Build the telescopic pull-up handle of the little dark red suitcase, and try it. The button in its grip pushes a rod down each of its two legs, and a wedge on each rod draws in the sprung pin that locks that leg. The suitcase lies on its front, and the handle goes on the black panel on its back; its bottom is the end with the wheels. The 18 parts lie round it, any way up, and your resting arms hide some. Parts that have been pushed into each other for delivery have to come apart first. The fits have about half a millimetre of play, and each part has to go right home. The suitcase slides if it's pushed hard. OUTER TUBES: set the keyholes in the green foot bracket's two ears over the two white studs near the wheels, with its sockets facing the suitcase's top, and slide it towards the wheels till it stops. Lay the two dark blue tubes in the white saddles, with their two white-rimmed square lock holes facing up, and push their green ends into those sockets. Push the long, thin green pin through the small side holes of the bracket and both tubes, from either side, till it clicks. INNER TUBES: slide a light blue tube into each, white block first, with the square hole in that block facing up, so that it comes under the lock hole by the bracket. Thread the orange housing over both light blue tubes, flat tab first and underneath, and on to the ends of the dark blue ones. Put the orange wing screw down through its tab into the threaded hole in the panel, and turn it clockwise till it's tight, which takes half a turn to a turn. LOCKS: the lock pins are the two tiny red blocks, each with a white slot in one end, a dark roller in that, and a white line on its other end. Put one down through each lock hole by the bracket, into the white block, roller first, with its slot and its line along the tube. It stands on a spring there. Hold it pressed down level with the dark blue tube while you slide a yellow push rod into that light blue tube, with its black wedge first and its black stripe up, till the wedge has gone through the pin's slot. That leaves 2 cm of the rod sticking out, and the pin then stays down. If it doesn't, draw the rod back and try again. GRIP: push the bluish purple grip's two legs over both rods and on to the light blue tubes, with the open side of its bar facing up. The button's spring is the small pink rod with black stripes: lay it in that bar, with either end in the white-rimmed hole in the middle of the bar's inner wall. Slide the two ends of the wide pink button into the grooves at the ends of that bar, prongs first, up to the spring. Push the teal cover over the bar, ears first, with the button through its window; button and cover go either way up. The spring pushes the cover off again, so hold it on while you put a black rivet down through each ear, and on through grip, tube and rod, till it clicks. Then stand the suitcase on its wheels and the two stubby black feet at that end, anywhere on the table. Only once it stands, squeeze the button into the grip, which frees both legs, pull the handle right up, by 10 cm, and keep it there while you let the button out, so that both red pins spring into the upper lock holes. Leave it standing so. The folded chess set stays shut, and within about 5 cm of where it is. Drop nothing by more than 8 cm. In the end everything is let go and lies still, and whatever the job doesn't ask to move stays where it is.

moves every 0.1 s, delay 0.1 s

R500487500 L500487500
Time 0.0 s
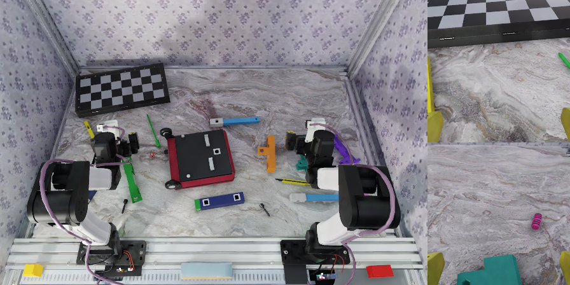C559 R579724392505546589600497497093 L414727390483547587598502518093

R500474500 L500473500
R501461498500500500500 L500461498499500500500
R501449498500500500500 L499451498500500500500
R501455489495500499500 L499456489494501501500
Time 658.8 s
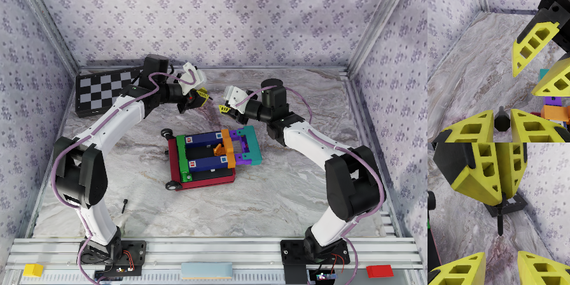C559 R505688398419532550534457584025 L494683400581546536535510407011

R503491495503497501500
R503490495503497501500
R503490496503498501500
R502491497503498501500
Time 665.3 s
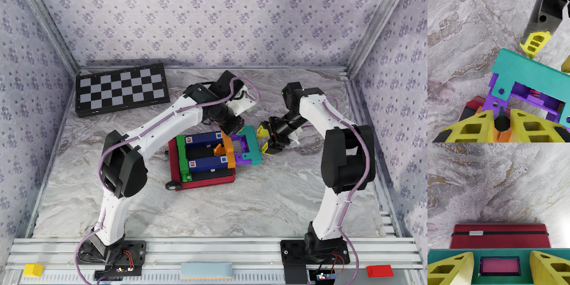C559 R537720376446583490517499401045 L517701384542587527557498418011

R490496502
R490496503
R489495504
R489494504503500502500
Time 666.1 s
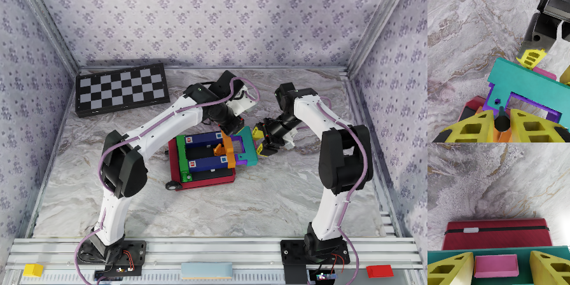C559 R534720375446583488516496401045 L517701384542587527557498418011

R493494505504499502500
R493494505504499502500
R494495505504499502500
R496495505504499502500
R497495505503500502500
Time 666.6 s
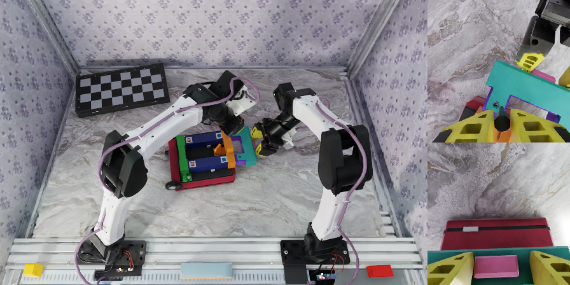C559 R533720375446583488517497402045 L517701384542587527557498418011

R498495505503500502500
R498495505503500502500
R498495504503500502500
R498495503
R498495502
R499496501
R499498501
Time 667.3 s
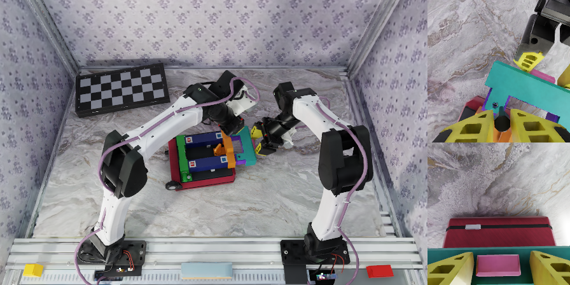C559 R532719375446583489517498401045 L517701384542587527557498418011

R499498500
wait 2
L498502502
L496503505
L496505506500500501490
L497507506
L499506503
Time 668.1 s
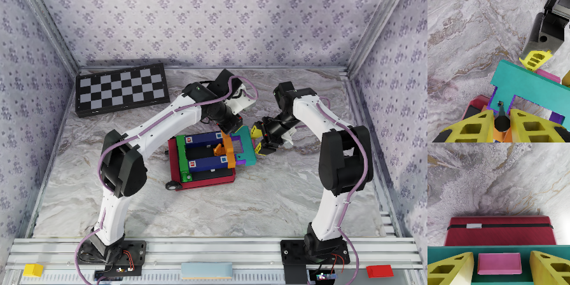C559 R532719375446583490517499401045 L516702386541587527558498419011

L501504501
hold
hold
hold
hold
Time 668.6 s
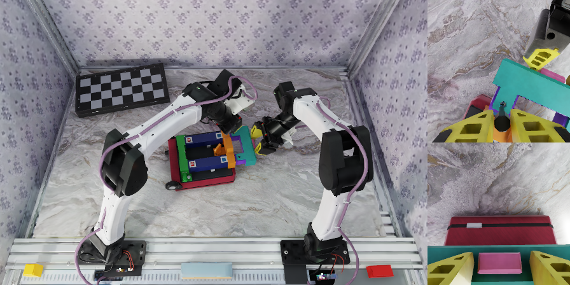C559 R532719376445583490517499401045 L516703386540587527558498418011

hold
L502502499501501501490
L503502498
L503503498
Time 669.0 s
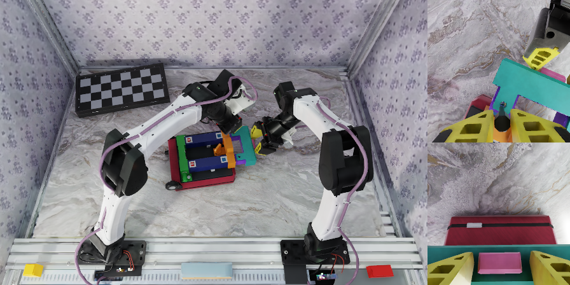C559 R532719376445583490517499401045 L516703386540587527557499418011

L503504499
L503505499
L503506499
L502507499
L501509498
L501509498
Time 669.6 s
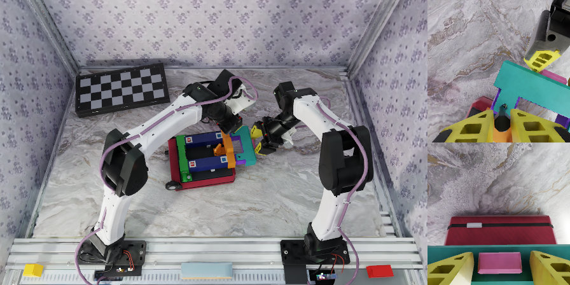C559 R532719376445583490517499401045 L516703387541587528557499418011

L501509497
L500508497
L500508497
L500509497
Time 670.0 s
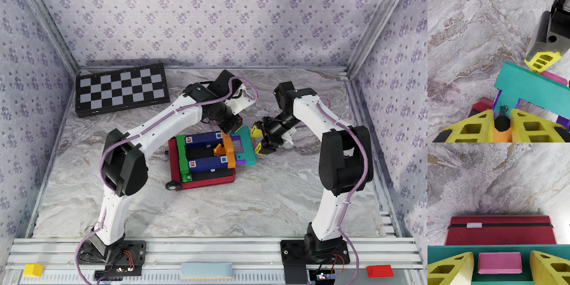C559 R532719376445583490517499401045 L516703387541587528557499418011

L500507497
L499506497
L498506496
L498506495499500503490
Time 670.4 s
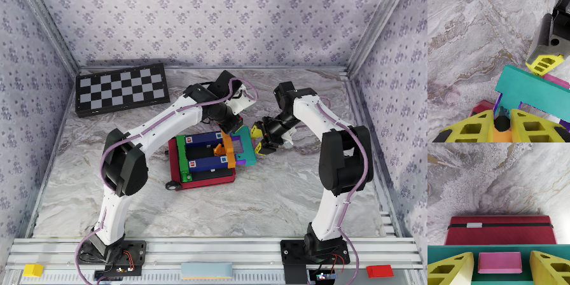C559 R532719376445583490517499401045 L517704388542586529557500418011

L497506495498500503490
L497506495498500503490
L497506495498500502490
L497506495498500502490
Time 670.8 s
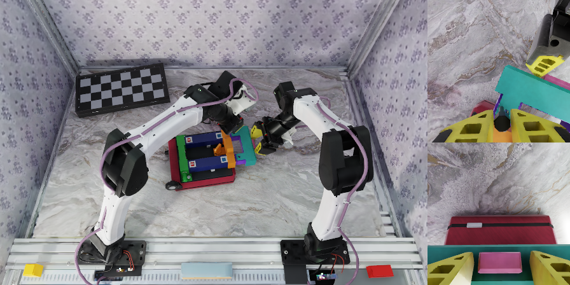C559 R532719376445583490517499401045 L517704388541586530557501418011

L497506495497500502490
L497506495497500502490
L497506495497500502490
L497503495497500502490
L497501495497500502490
L497499494497500502490
L498497493497500502490
L498497494
L498497494
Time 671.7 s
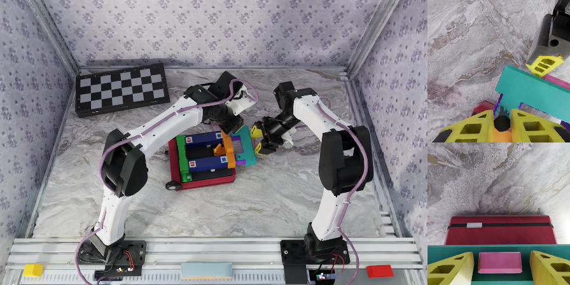C559 R532719376445583490517499401045 L517704388541586530557502418011

L498497494
L498497494
L498497494
L498497494
L498497495
L499497497
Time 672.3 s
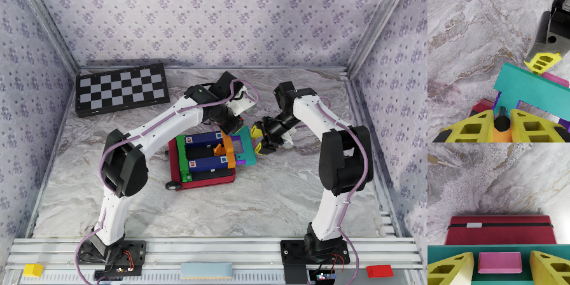C559 R532719376445583490517499401045 L516704386540587529557501418011

L501496501
L501495502
L501495502
L501496502
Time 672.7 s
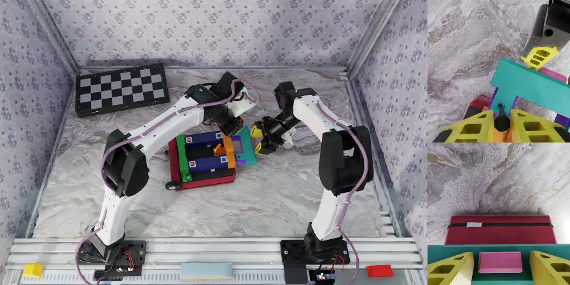C559 R532719376445583490517499401045 L516704386539588527557501418011

L501497503
L501497503
L501497503
L502497502
L501498501
L501498501
L501498501
L501498501
L502498500
L501498501
L501498501
L501498501
L502498500
L502498500
hold
L501500501
L501501501
L501503501
L501504501
L501505501
L501506501
L501508501
L502509500
L501509500
L501508500
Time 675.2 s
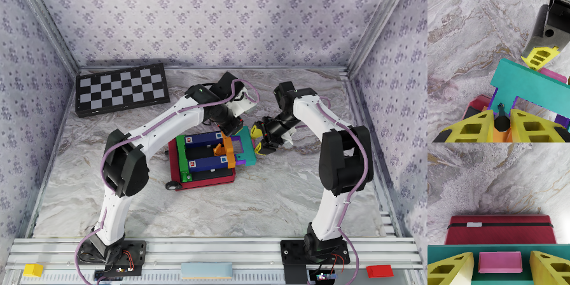C559 R532719376445583490517499401045 L516704386539588528557501418011

L500507500
L500506499
L500506499
L500504499
